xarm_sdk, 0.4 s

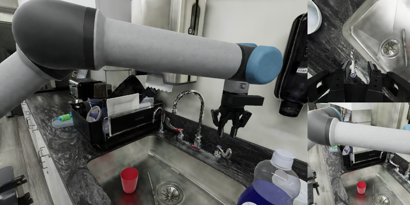R 789 -293 177, 1 0 -100, -72 69 -1, 36. Camera 244 -462 434, 67 69 -29, 72 -69 4
arm.set_servo_cartesian([788.6, -293.3, 177.4, -179.6, 0.7, -133.9])
arm.set_gripper_position(360)

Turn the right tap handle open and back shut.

arm.set_servo_cartesian([806.4, -306.1, 175.7, -179.9, 0.2, -135.0])
arm.set_gripper_position(361)
